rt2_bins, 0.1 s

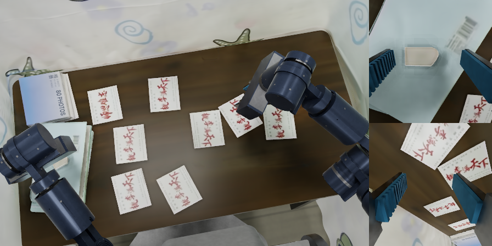R 474 -203 130, 18 22 -96, -79 61 -1, 49. L 407 324 87, 26 -8 -96, 30 -94 15, 67. Camera 82 31 1211, 31 -6 -95, -18 -98 0

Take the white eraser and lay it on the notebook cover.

0 128 128 128 128 128 128 124 126 120 136 128 128 128 70
